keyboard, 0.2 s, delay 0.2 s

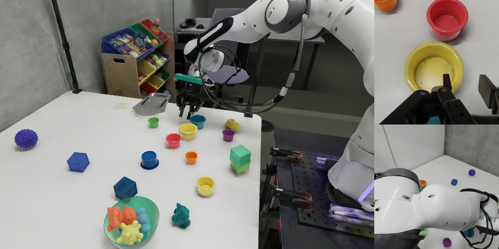R -11 573 936, -29 82 -50, -87 0 50, 38. Camera 659, 0 55 83, 100 0 0

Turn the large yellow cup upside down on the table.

> a5 f14 s7 x1
